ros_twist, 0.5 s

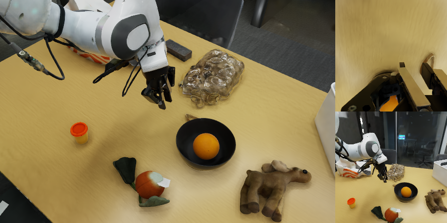R 582 -87 112, 7 -24 -97, 99 14 3, 30. Camera 138 -466 735, 51 42 -75, 65 -76 1

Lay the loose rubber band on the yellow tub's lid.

twist: {linear: {x: 0.089, y: -0.068, z: -0.006}, angular: {x: 0.12, y: 0.04, z: -0.15}}
gripper: {position: 0.023}
